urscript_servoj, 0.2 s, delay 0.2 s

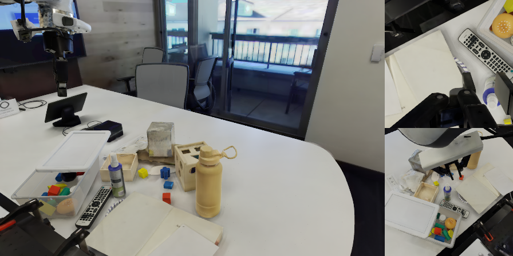R joints 1 -9 17 -131 -1 105 44, 387 121 446, -28 -14 -95, 42 87 -25, 27. Camera 7 -536 648, 78 45 -44, 50 -87 -1
servoj([0.0201, -0.1557, 0.3010, -2.2890, -0.0161, 1.8333, 0.7644])
rq_move(178)

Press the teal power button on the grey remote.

servoj([0.0078, 0.1385, 0.3045, -2.3512, -0.1044, 2.2272, 1.2008])
rq_move(255)
